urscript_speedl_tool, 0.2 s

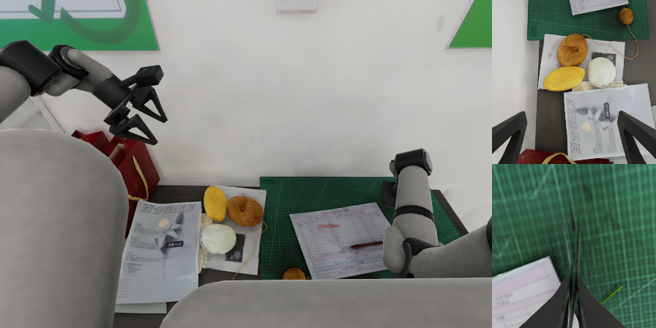R 440 648 451, 4 96 26, 98 1 -21, 7. L -206 331 440, 57 82 -2, -3 0 -100, 79. Base. Camera 685, -1 71 70, 100 2 0

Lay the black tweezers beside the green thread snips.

speedl(in_tool([0.028, 0.007, -0.064, -0.02, 0.04, -0.01]), a=5) # right
rq_move(253) # right
speedl(in_tool([0.000, 0.000, 0.000, 0.00, 0.00, 0.00]), a=5) # left
rq_move(33) # left
set_base([0.000, 0.000, 0.00])
